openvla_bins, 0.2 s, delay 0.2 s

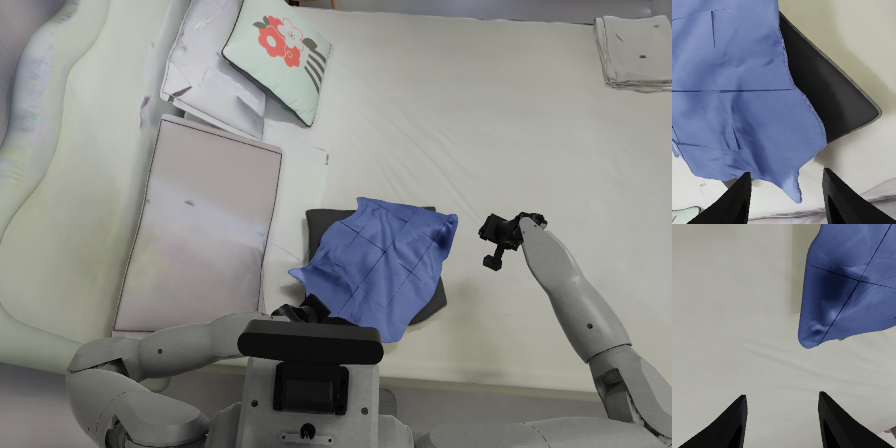R 434 29 1299, -15 8 98, -90 -42 -11, 44. L -45 237 1209, 30 8 95, -64 76 14, 44. Camera 1434, 1 -41 -91

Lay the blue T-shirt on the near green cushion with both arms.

done
